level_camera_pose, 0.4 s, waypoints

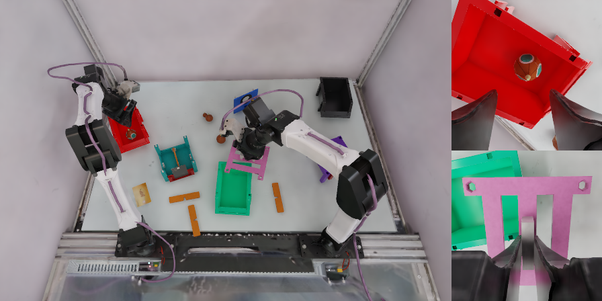R 51 820 451, -50 86 13, 26 0 97, 12. L -421 857 636, 21 93 31, 82 0 -57, 56. Camera 968, -2 87 50, 100 3 0
R513705363450586513526500597012 L395714409521593531582500443056

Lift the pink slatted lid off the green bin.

R542709395459585535564499577000
